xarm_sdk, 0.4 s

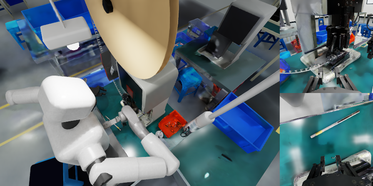R 212 32 102, -7 30 -95, 16 95 29, 26. L 228 283 179, 74 -67 -8, -68 -74 1, 26. Camera 109 -334 1049, 32 43 -84, 80 -60 0
right.set_servo_cartesian([212.3, 32.3, 101.8, 163.2, -6.7, 172.7])
right.set_gripper_position(300)
left.set_servo_cartesian([228.0, 283.2, 178.9, 173.9, -85.7, -36.4])
left.set_gripper_position(306)

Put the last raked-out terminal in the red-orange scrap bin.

right.set_servo_cartesian([258.9, 63.5, 37.3, 175.6, 9.9, 198.0])
right.set_gripper_position(305)
left.set_gripper_position(303)
